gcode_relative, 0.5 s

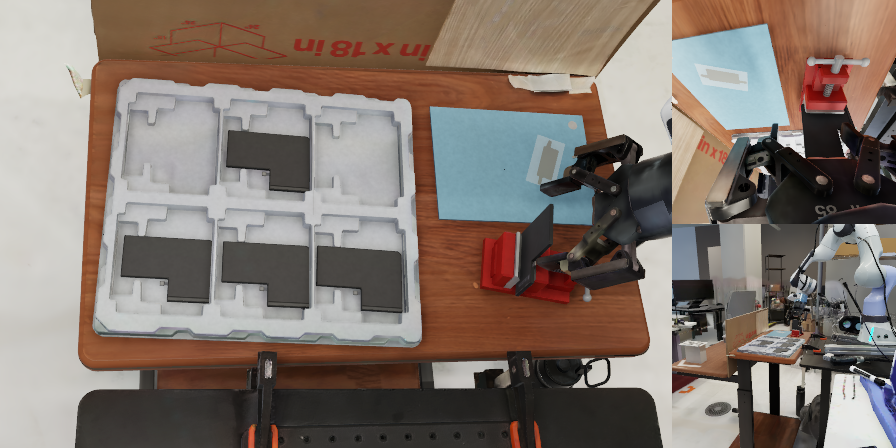R 470 -179 73, 13 51 -85, -98 21 -2, 79. Camera 148 200 851, 38 -19 -91, -9 -98 16

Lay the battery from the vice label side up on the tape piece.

G91 G1 X0.4 Y4.2 Z0.8 A-19.8 B4.2 C-0.8 S78.1
